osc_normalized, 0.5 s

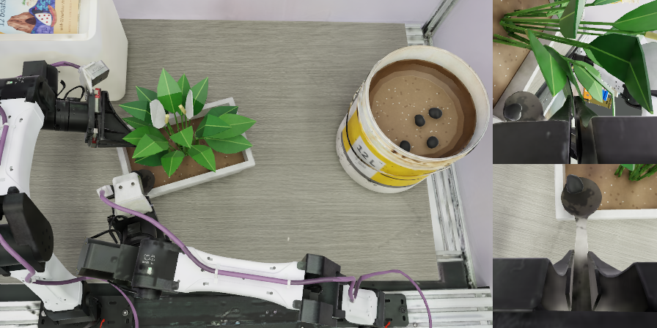R 182 162 189, 78 19 -60, 27 -96 5, 15. L 327 184 228, 8 -93 -37, -4 -37 93, 0. Camera 3 0 1054, 31 -4 -95, -1 -100 4

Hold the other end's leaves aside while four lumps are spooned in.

[0.153, -0.008, -0.027, -0.106, 0.071, 0.011, 1.00, 0.000, 0.000, 0.000, 0.000, 0.000, 0.000, 1.00]
